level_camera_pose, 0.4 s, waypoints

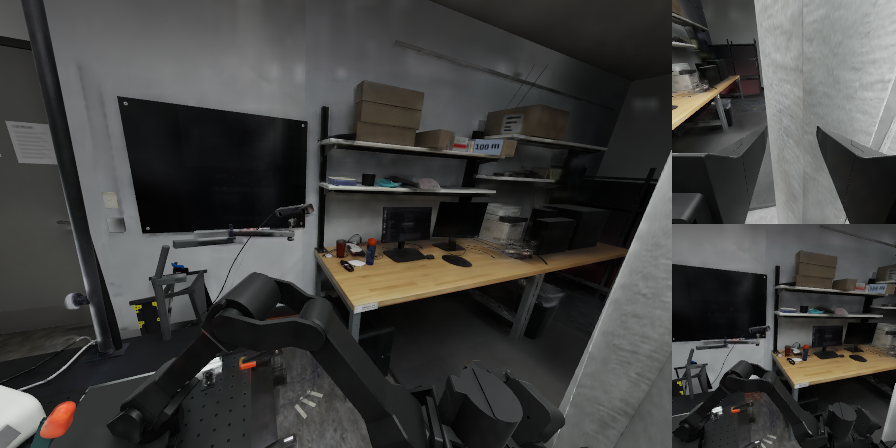R 341 342 211, 97 8 21, 21 3 -98, 45. Camera 504, 2 27 96, 100 -7 0
R585586303597508521521503402045

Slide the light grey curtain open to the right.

R582583302598508521520503402045
